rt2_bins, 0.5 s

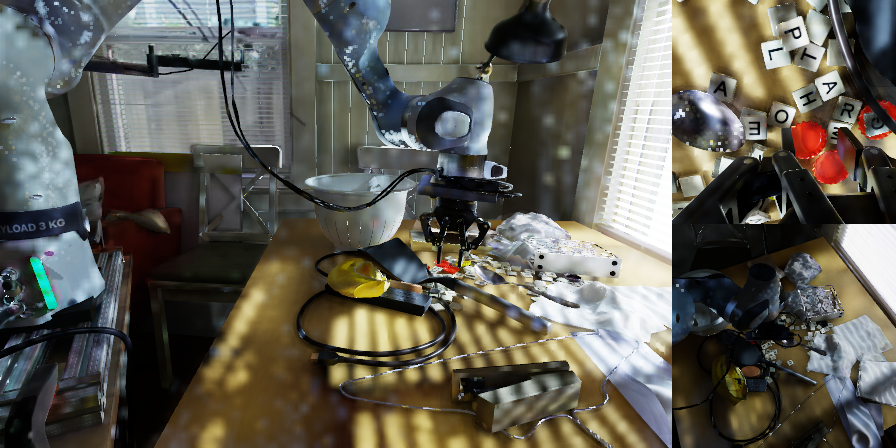R 687 -67 28, -2 1 -100, -66 75 3, 38. Camera 151 -671 315, 40 88 -27, 91 -42 1

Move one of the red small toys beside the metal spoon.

0 128 128 126 128 127 128 145
